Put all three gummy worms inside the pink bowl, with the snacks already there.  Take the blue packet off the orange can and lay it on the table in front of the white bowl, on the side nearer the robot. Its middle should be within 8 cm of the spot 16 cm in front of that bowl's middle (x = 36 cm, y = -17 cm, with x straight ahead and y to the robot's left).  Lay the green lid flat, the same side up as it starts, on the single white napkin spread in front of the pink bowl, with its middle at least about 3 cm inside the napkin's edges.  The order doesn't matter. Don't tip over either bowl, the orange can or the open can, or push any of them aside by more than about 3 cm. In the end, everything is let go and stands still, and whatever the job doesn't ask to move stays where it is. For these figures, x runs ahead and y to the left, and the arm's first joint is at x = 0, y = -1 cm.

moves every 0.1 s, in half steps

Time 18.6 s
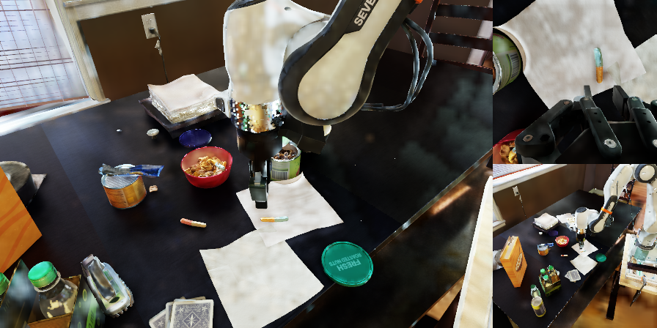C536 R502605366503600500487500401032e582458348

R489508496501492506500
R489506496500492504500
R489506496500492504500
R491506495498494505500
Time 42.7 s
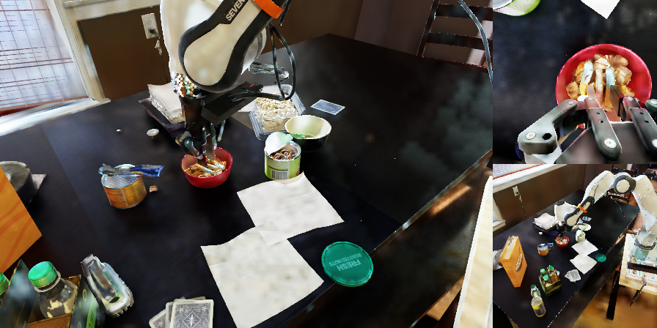C536 R472607402500600500441500419024e565478361

R489448496501492502500
R466436486501482506540
R443434479500474511540
R426442475501470513539
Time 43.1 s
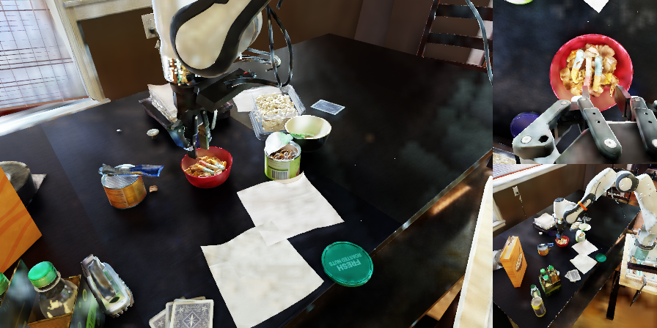C536 R467598399497600501449499414042e566475359

R417454475501468513529
R412464477500468511519
R405470477503466512510
R425486488501476508500
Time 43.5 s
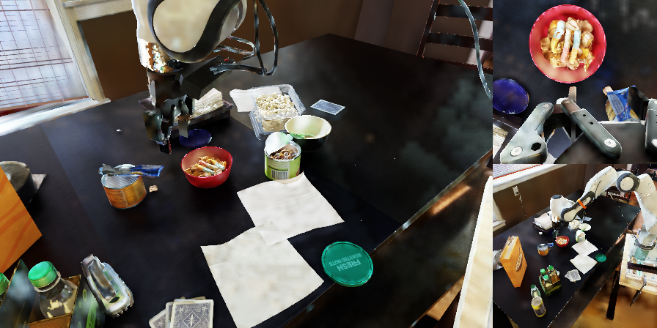C536 R456590395490600501463497407066e565475358

R421492488501474508500
R415492489504472509500
R406490488505470511500
R419494493504476509500
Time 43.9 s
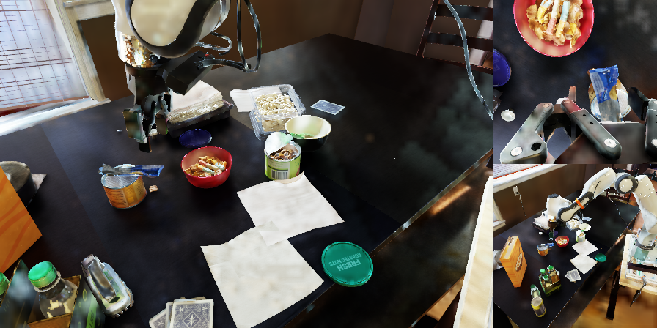C536 R447586391486599501475497403066e563477358

R427496497505480507500
R435498502505482507500
R438500503505482507500
R442502503504484505500
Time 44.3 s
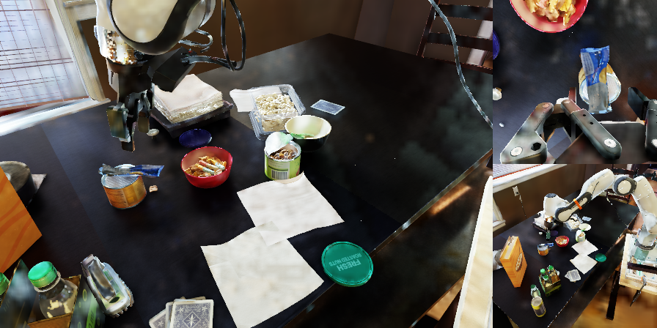C536 R440583389482598500484498401066e560479357

R450504504504488505500
R455506506504490505500
R460508508503490503500
R462508508503490503500
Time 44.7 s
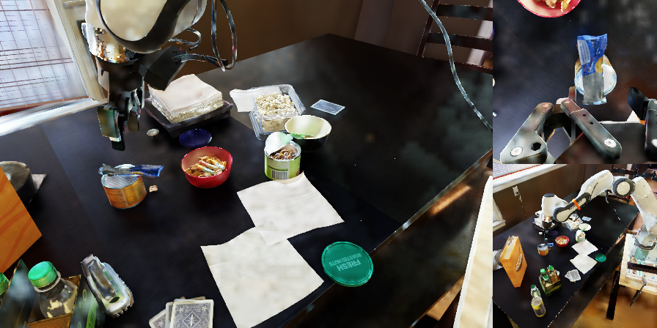C536 R436582387481598500489498401066e559481357

R462508508503492503500
R462508508503492503500
R469510509503494503500
R474512511503496503500
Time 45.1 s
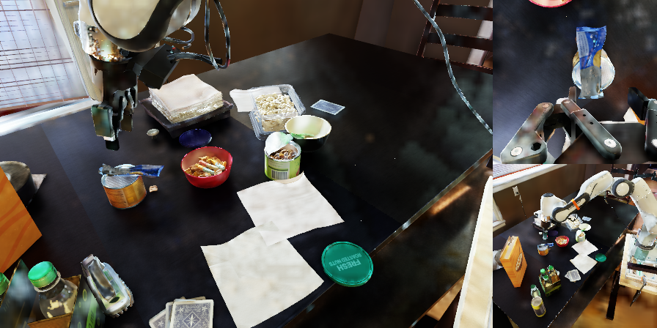C536 R433581387480598500492498400066e558482357

R479514511
R481514512
R481512512
R481512512
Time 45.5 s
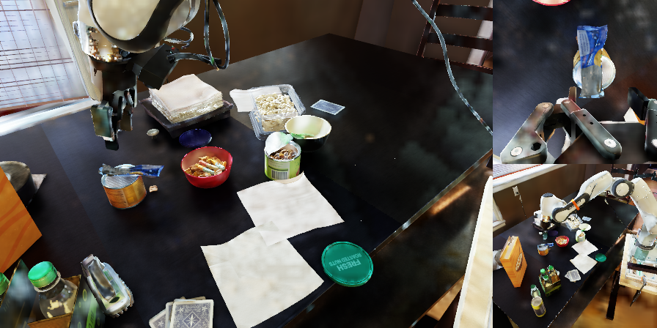C536 R433581387480598501493499400066e557483357

R482512510
R485510506
R491506504
R494500501
